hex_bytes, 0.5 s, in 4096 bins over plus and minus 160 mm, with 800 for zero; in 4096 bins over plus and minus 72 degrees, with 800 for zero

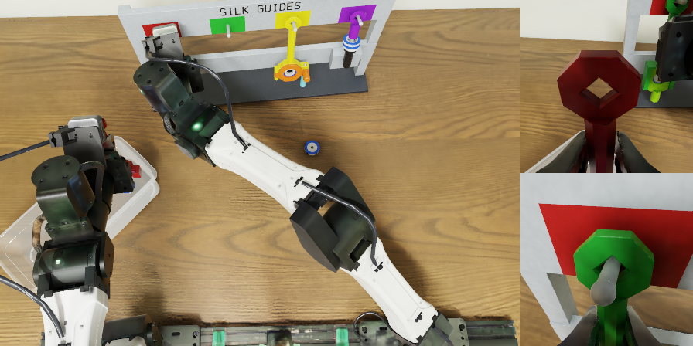R -174 707 479, -24 32 92, 97 2 25, 14. L -254 660 276, -10 45 89, 99 1 11, 14. Camera 904, 0 95 32, 100 0 0

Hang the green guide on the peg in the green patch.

7FC7FC7F5800800800FFF800800800800800800FFF
